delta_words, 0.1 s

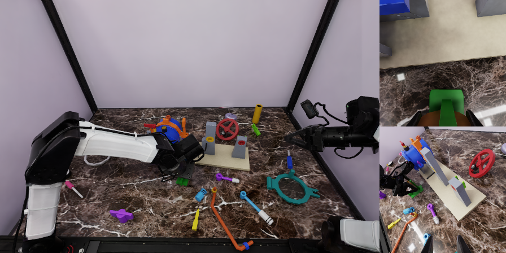R 311 417 429, -75 47 47, 65 38 66, 24. L -38 599 445, 13 87 48, 96 0 -27, 47. Camera 634, -1 65 76, 100 2 0

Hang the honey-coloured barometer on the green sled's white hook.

R right 0 tipaway 0 open 1 L right 4 down 1 cw 1 tipright 1 close 45
